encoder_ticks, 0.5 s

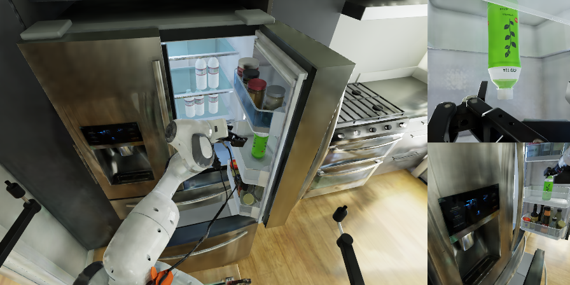R joints -33 -35 3 -129 -45 142 58, 431 -323 509, 41 -78 -47, 89 45 3, 87. Camera -228 -106 1097, 72 -12 -68, -16 -99 0
1667,1651,2085,585,1535,3659,2708,87

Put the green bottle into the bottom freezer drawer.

1644,1665,2101,589,1515,3663,2722,87
